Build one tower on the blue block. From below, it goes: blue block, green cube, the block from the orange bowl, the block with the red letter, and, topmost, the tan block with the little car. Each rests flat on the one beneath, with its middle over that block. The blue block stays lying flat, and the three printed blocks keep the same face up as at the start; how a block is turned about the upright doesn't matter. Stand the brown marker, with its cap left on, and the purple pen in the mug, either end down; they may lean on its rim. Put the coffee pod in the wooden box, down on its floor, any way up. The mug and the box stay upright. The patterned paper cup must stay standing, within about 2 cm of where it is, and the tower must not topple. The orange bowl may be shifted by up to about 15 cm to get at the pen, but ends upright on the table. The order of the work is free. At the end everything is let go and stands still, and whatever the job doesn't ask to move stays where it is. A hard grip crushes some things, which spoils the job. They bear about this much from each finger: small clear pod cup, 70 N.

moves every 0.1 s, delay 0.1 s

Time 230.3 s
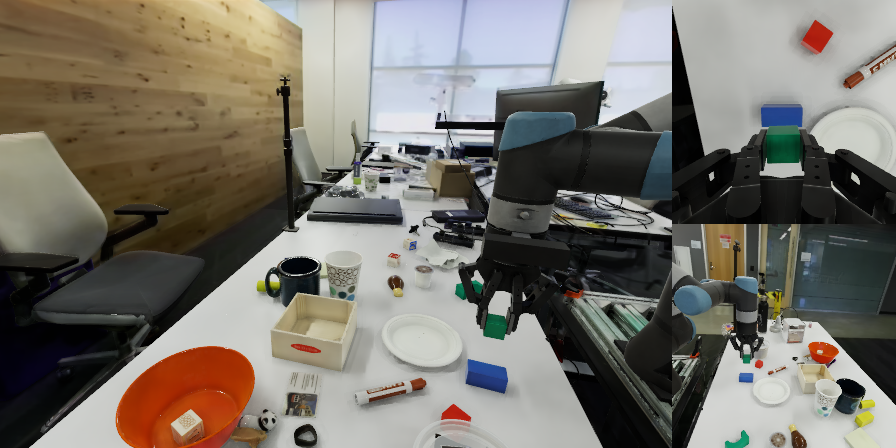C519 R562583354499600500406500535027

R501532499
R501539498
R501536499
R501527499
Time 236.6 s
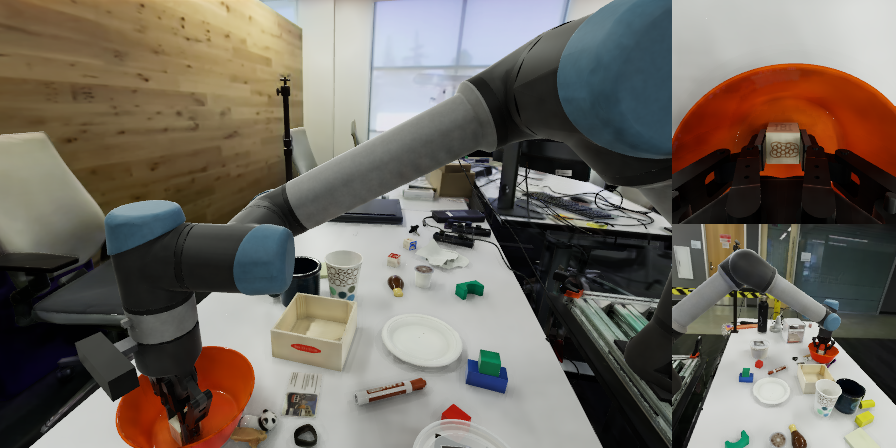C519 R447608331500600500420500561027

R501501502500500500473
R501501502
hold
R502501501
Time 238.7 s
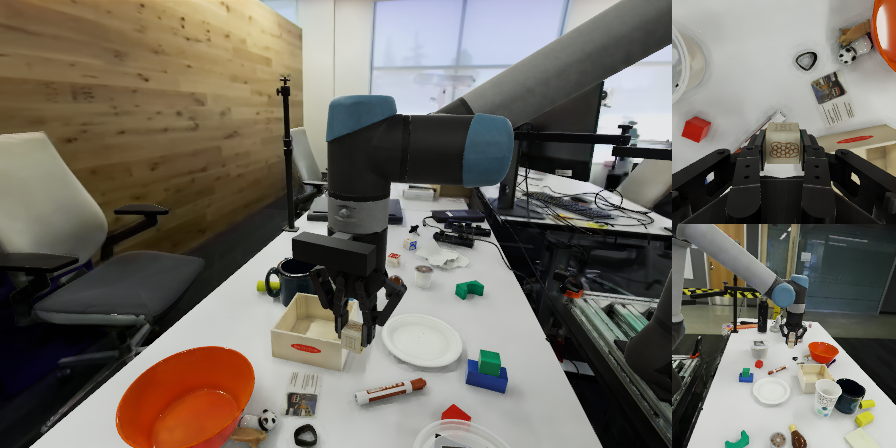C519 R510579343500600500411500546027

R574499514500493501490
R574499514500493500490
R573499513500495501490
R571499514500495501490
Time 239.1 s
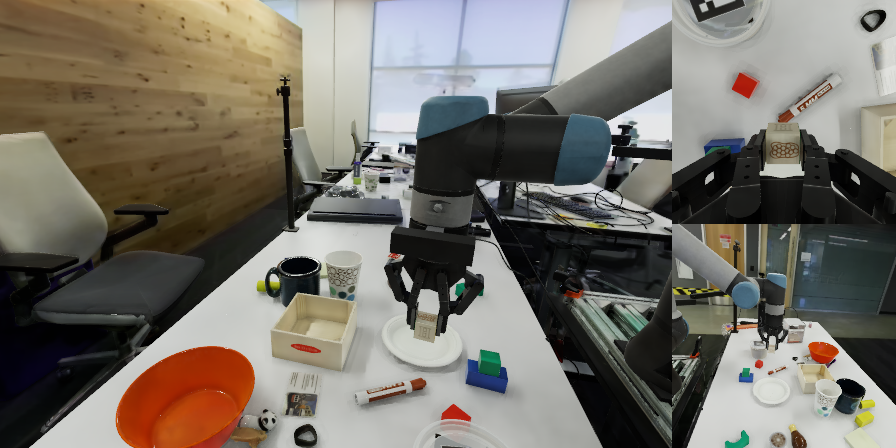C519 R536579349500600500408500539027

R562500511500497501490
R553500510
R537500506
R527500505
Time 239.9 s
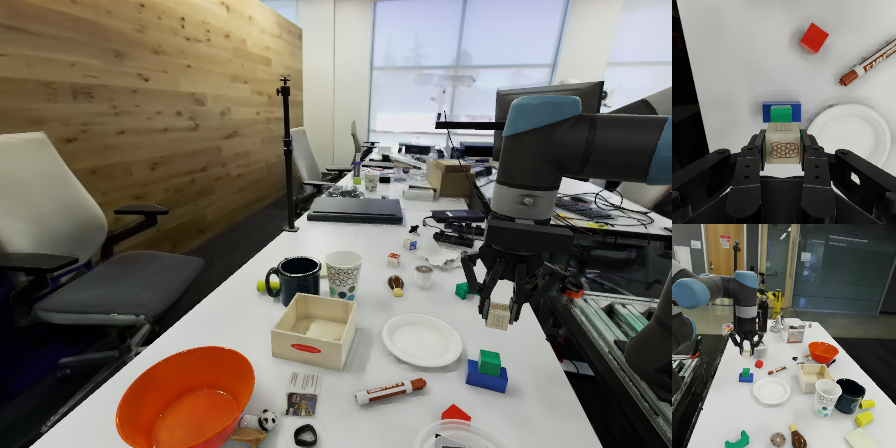C519 R562579354499600500407499536027

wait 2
R501509499500499499490
R501518499
R501530500500498500490
R501535500499497500490
R501530500
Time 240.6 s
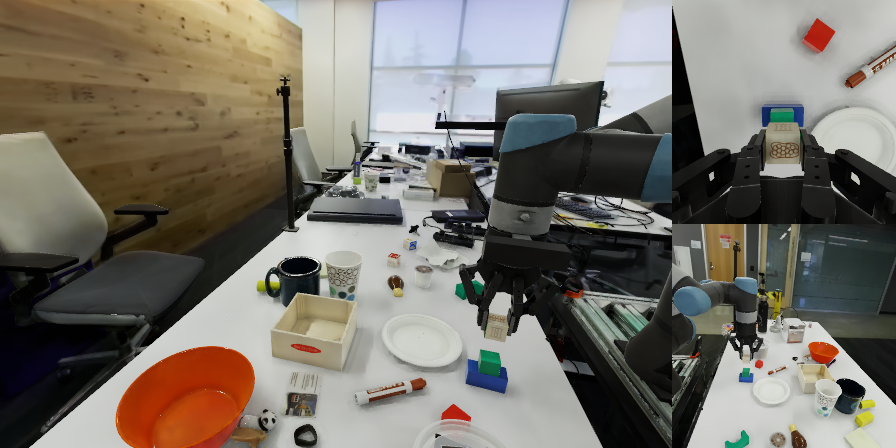C519 R563586354499600500406499534027

R500521500
R500512500
R500510500
R500505500500501500523
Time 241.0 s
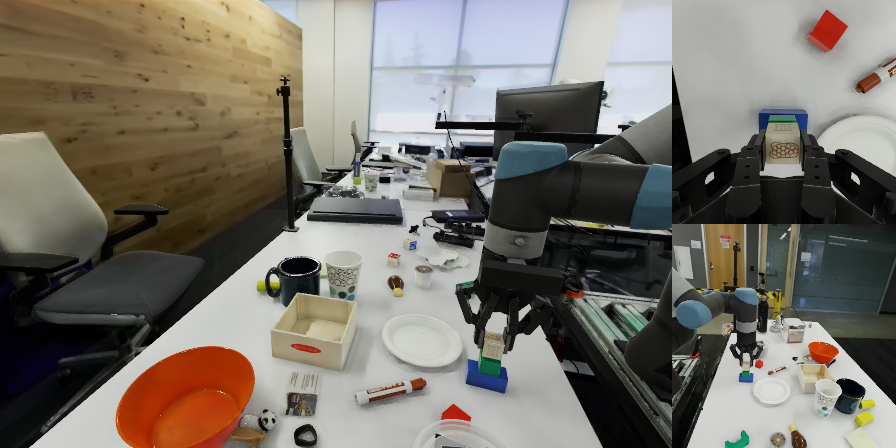C519 R563593354500600499405500532027

R500502500500501500523
R500500500500500500523
R500500500500500500516
hold
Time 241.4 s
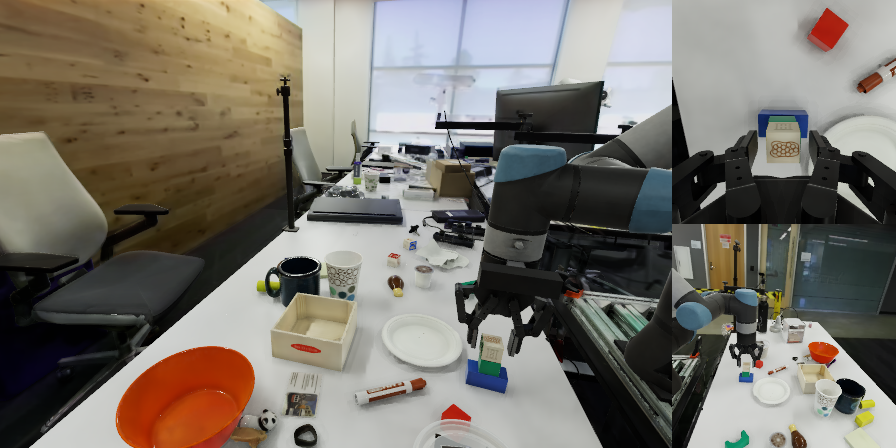C519 R563594354500600499405500533050

hold
hold
hold
R500491500
R500483500
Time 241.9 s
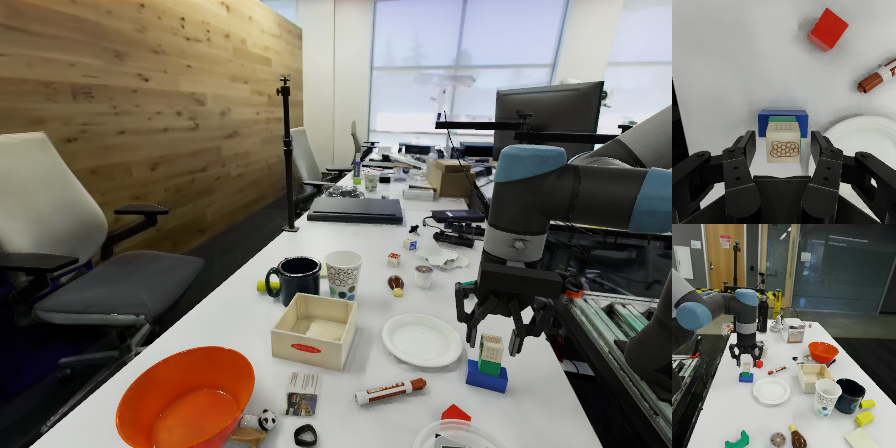C519 R563593354500600499406500533050

R499473500
R498469501
R495472513
R493478524
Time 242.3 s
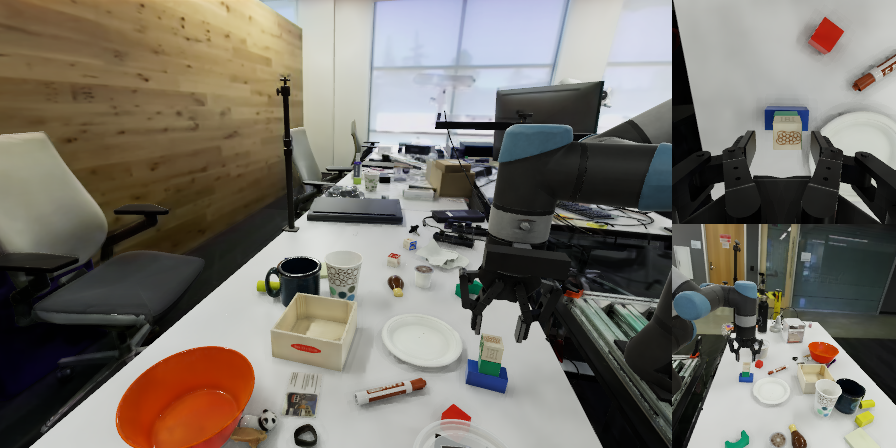C519 R563586354500600499406501533050

R489485547501501501500
R487487560501502501500
R485491574501505501500
R484492576501506501500
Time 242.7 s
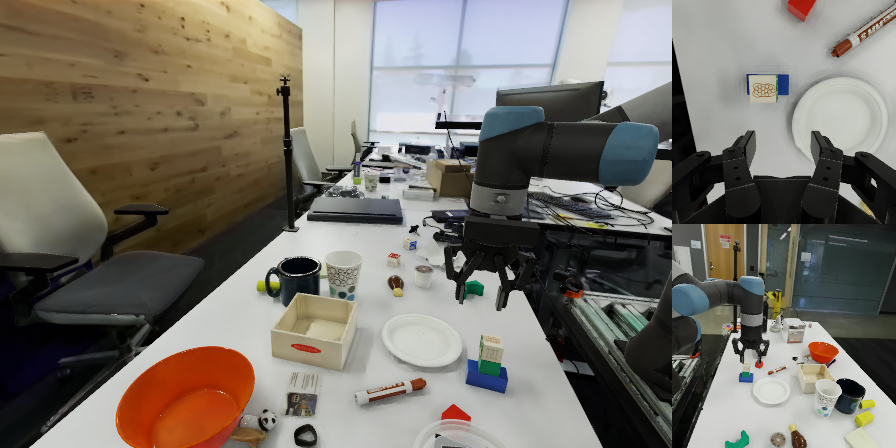C519 R560581373500600499406501535050

R484494579501507500500
R484495579501506500500
R485496579501506500500
R484497579501506501500
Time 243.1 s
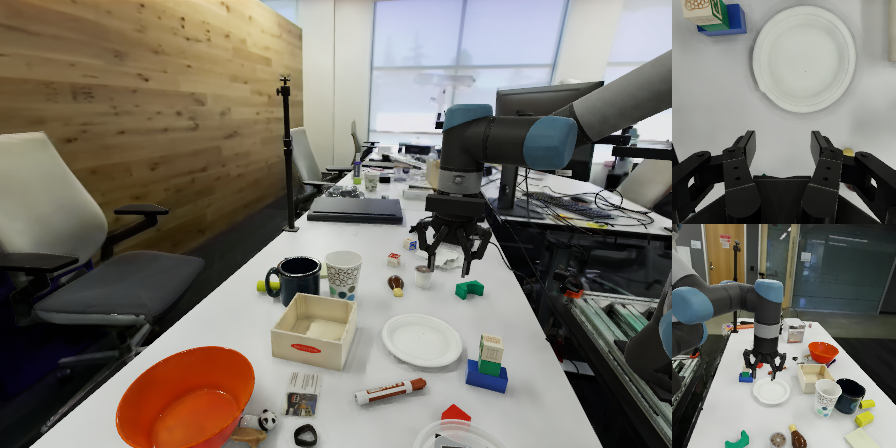C519 R555581400501600499410501543050

R485498579501506501500
R485500579501506501500
R485503579501506500500
R485505579501507500500
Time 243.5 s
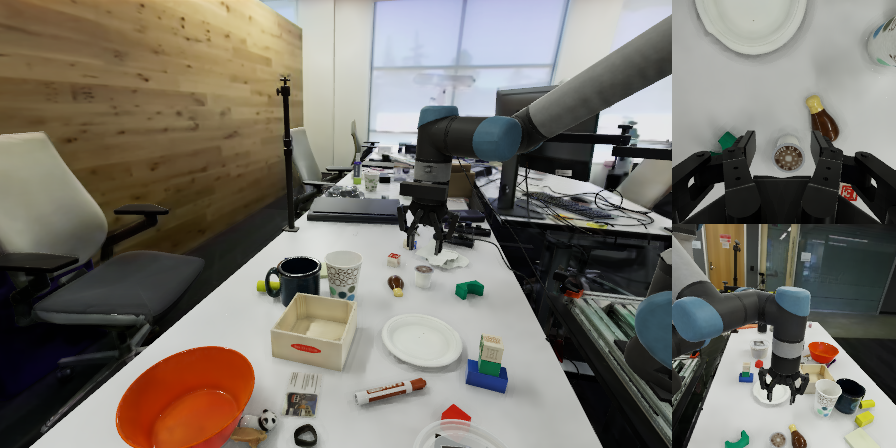C519 R551581424500600499413500549050

R485509577501506500500
R486511575501506500500
R488514565501504500500
R490514555
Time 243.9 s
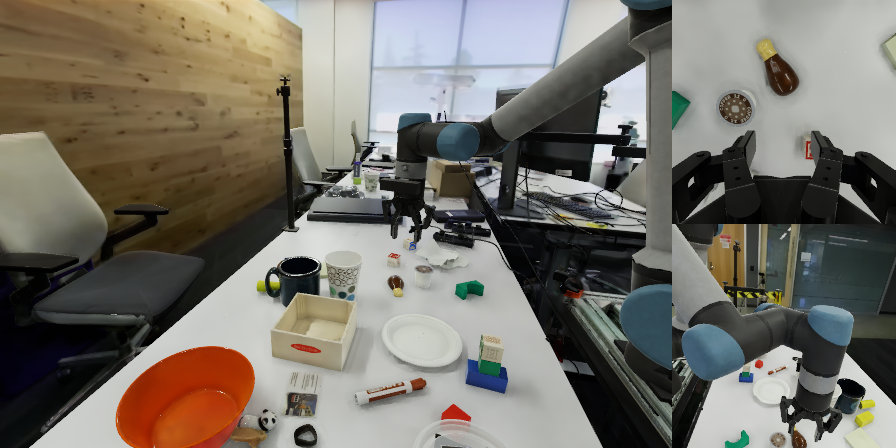C519 R545586453501600500417501556050

R493512538
R494509528
R497503515
R498500509
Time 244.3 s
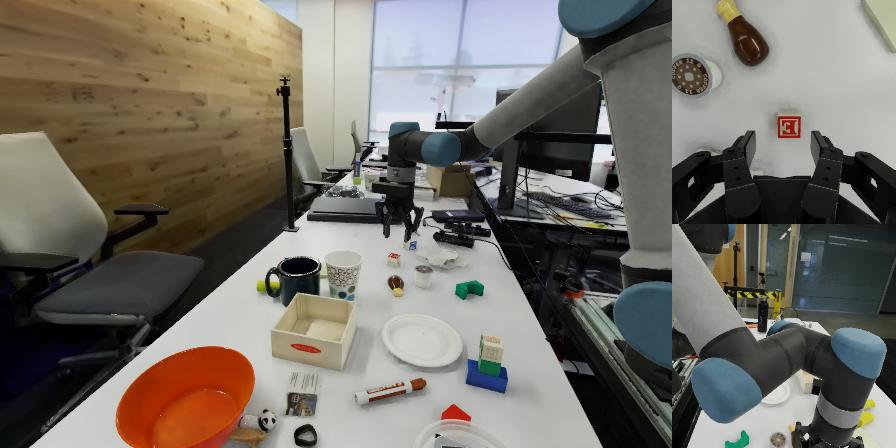C519 R544591462501600499417501556050

R498497505
R498497505
R499498503
hold
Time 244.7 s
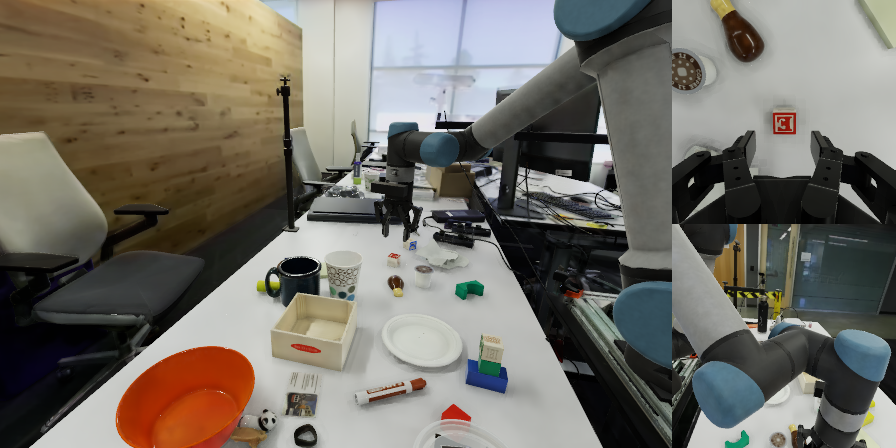C519 R543590463500600500417500556050

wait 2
R500507500
R500514500
R500530500
R501540499
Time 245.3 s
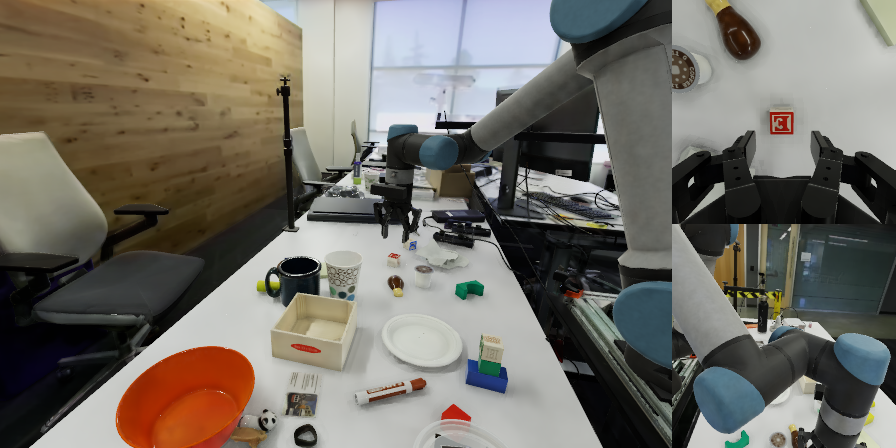C519 R543593464500600501417500556050

R502543497
R502537496
R503527495
R503521495
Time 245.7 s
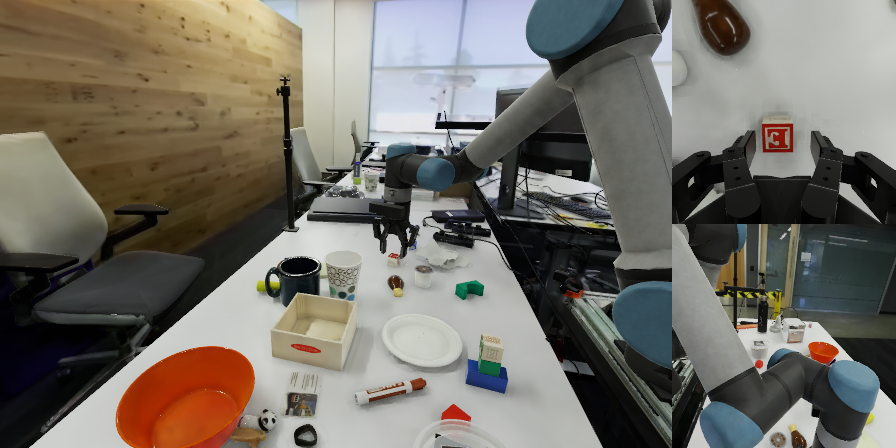C519 R543606465500600501417499556050

R503511495
R502507495
R502502495498500500460
R502500495498500500460
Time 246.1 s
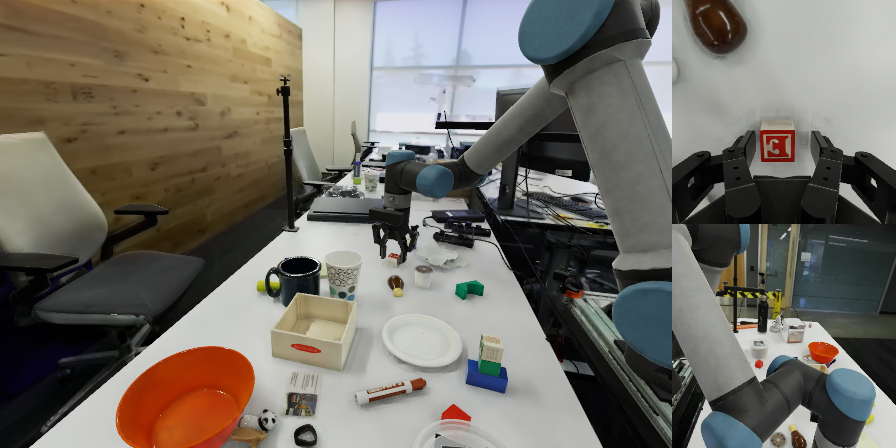C519 R543608465500600501417499556050

R502500496499500500460
R501499497500500500466
R501500498500500500472
R501500496499500500472
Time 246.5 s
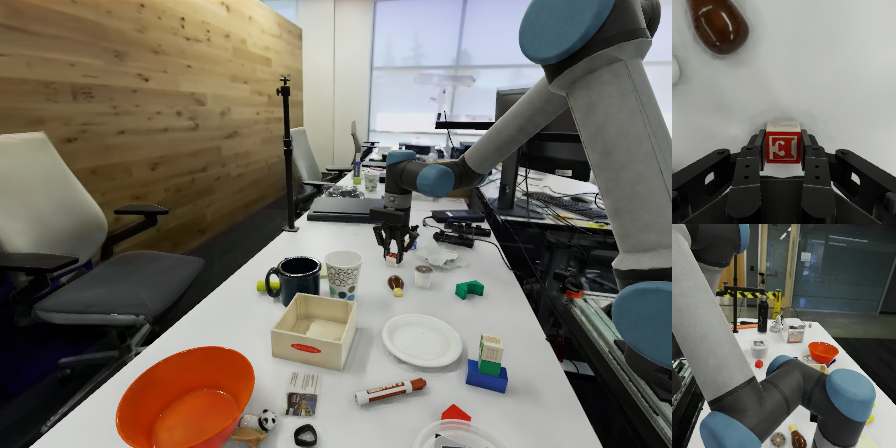C519 R543608464500600500417500556028

R502500496499500500472
R501500497
R501500498
R501501498
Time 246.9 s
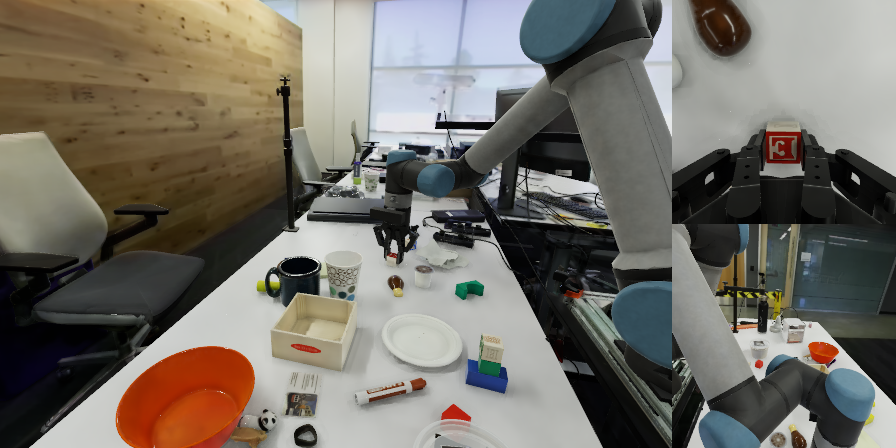C519 R543608464500600500417500556028

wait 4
R500492500
R500483500
R500464498
R500451497
R502441484501499500490
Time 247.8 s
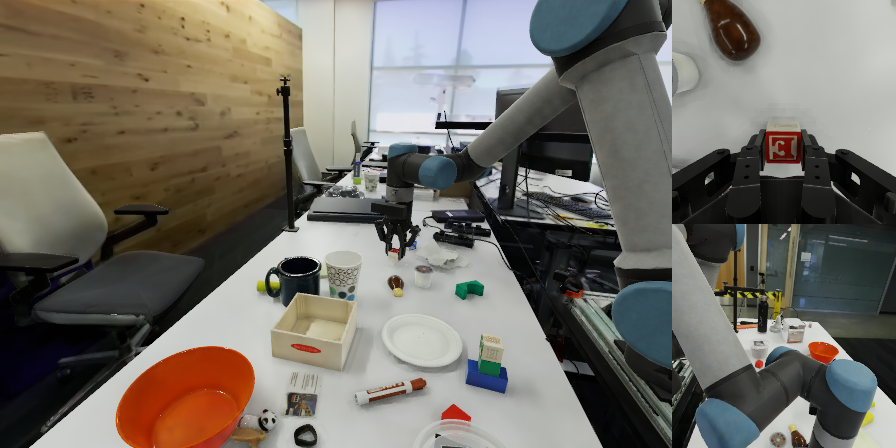C519 R544599462500600499417501556028

R503441471501498500490
R506449452501496500490
R508460442501495500490
R510473433500494500490
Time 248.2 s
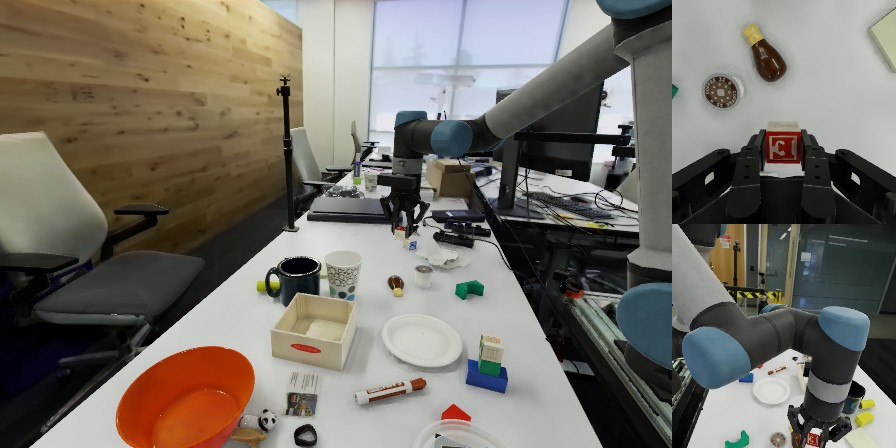C519 R546582451500600500416500554028

R511479431500494500490
R512486428500494500490
R512490427500494500490
R512494427500494500490
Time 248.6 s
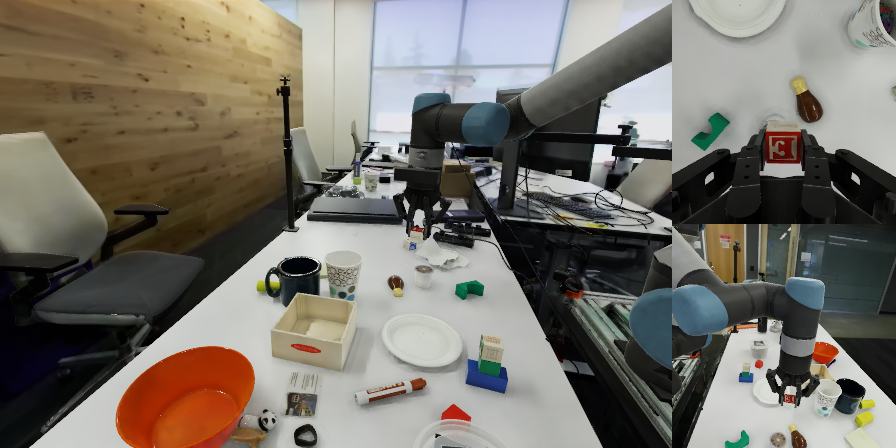C519 R551574422500600500412500547028

R512496427500494500490
R512497426500494500490
R512498426500495500490
R512498426499495500490
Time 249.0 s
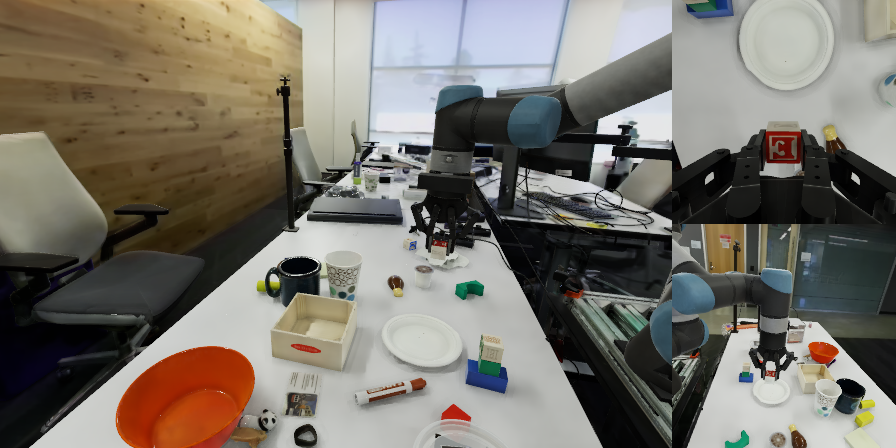C519 R555573399500600500409500541028

R513499426500495500490
R512498428500495500490
R513499430500495500490
R510499440499497499490
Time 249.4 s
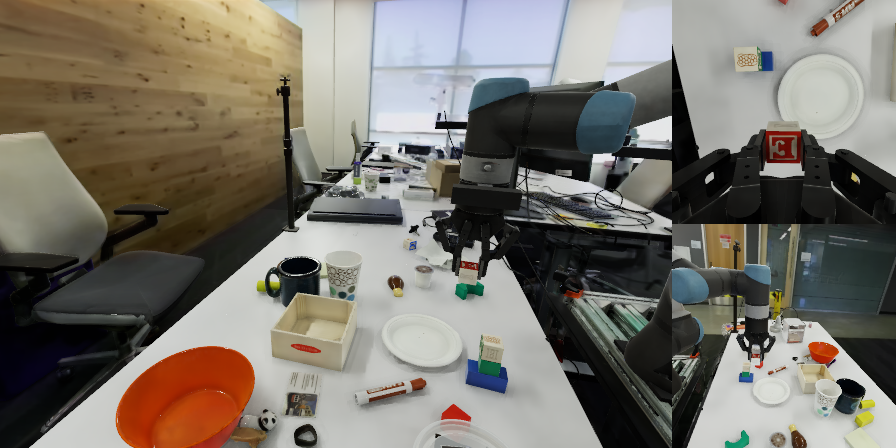C519 R559572373499600500406499535028

R510500448
R506500464
R505500474
R502500488
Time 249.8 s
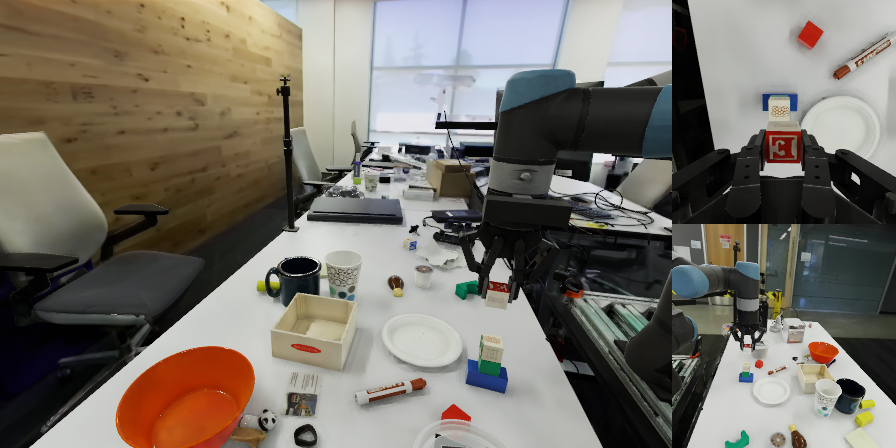C519 R562571356500600499406500533028

R502501494
R501501499
R501501499
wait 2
R501510500
R501518500
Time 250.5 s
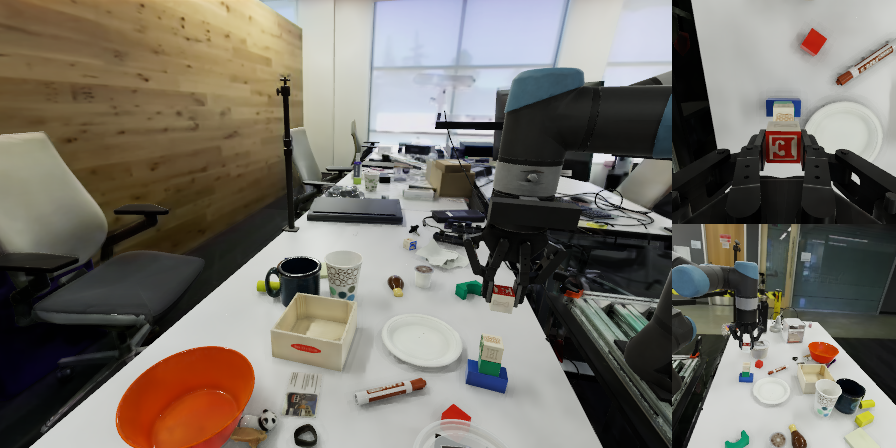C519 R563572354500600499406500533028

R501531500
R500536500
R500531500
R500521501
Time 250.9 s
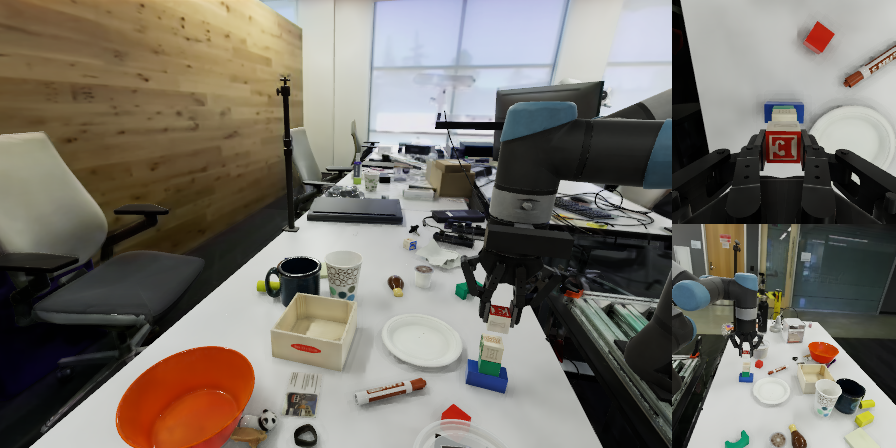C519 R563583354500600499406500533028

R500511501
R500510500
R500505500500500500522
R500503500500500500522
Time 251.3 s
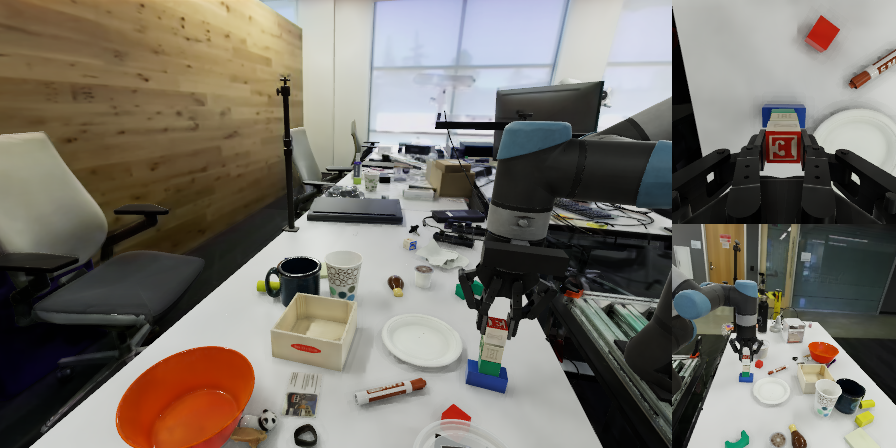C519 R563586354500600499406500533028

R500500501501500500522
R500500500500500500515
hold
hold
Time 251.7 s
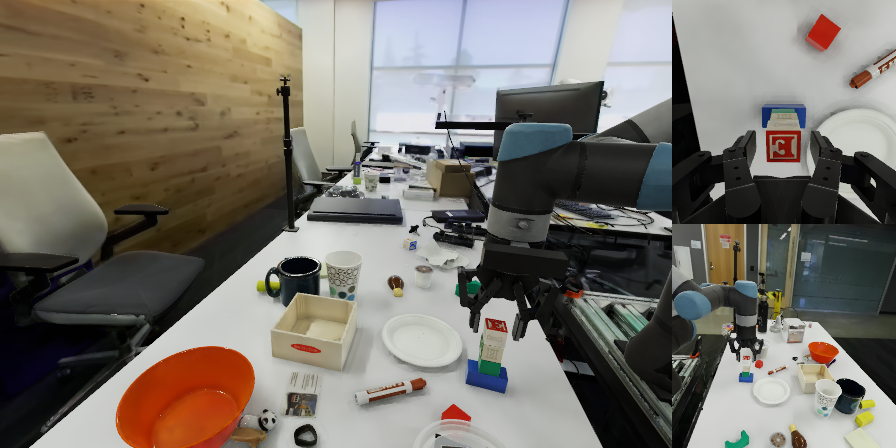C519 R563587354500600499406500533050

hold
hold
R500491500
R500482500
R499473501
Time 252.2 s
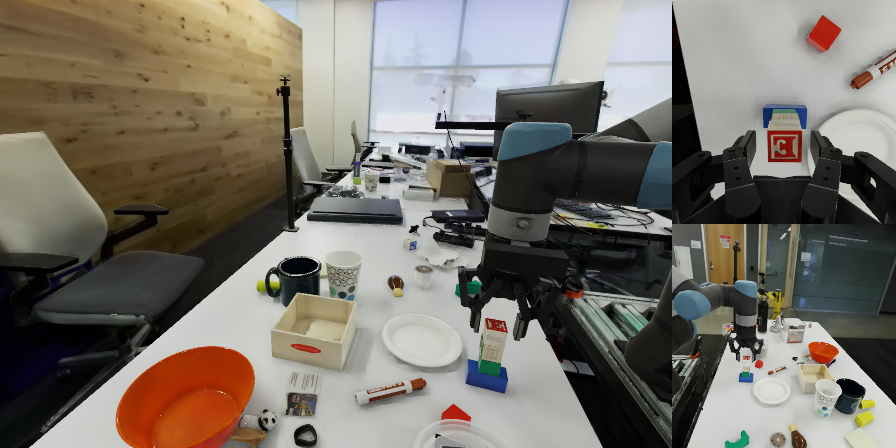C519 R563585354500600499406501533050

R498469502
R496473513
R495478524
R494485546502502501500
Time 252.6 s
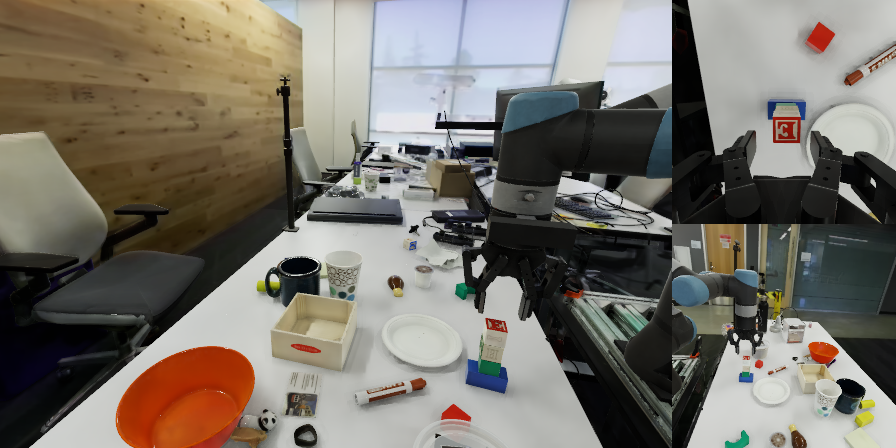C519 R564577356501600499406501533050

R494487560503505500500
R494490574505509499500
R493491577506511499500
R493493580507513498500
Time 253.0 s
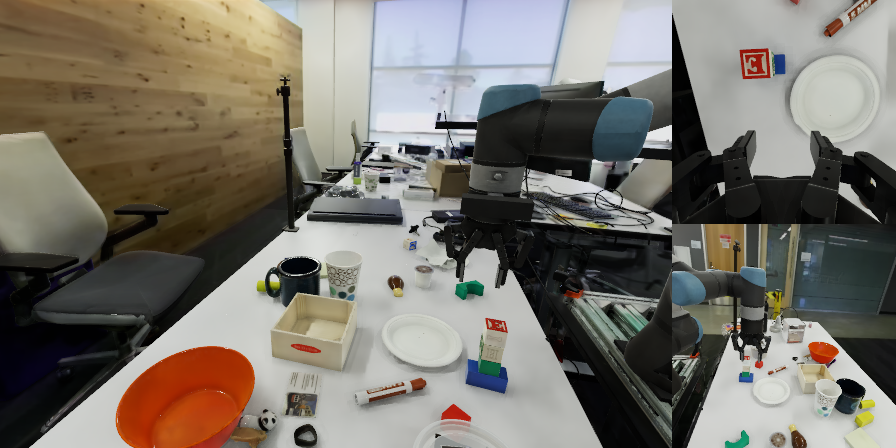C519 R562574376502600502408501540050

R493494580506513498500
R493495581506514497500
R493495580506514497500
R493496580507514497500
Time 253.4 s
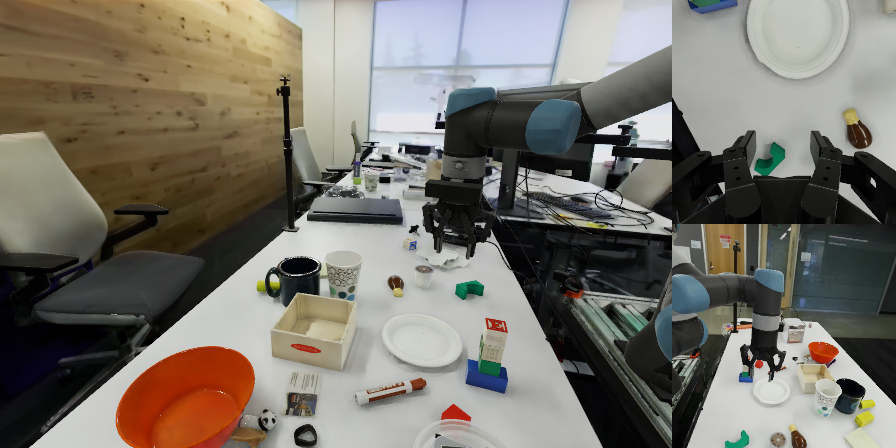C519 R561574404507599508416501555050

R494498580507514497500
R494500581506514496500
R494502581506514495500
R494505581505514495500
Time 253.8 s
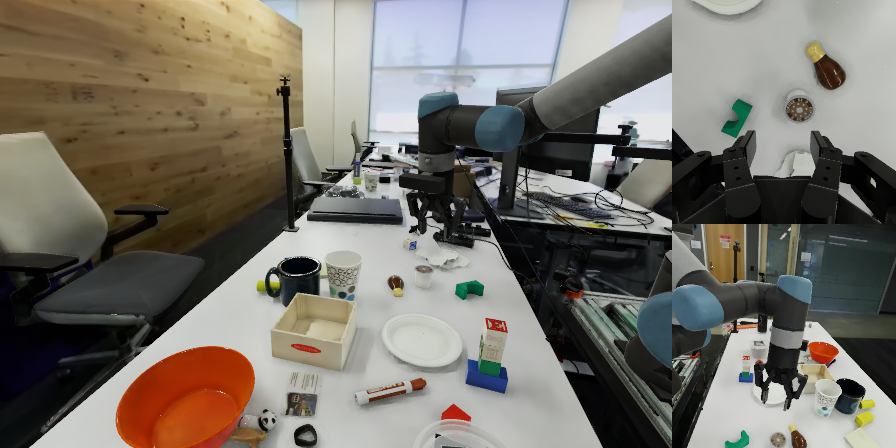C519 R559574431514598514427501568050

R495507580506514496500
R495511579505515496500
R495513578505514495500
R495518576504513495500
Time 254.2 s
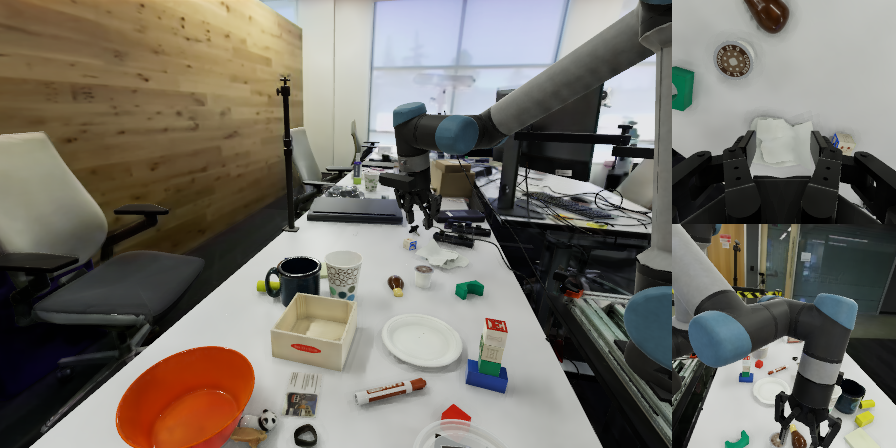C519 R557579462524596516442501582050

R496520573503510496500
R496522562502507498500
R497521553502504499500
R497516537
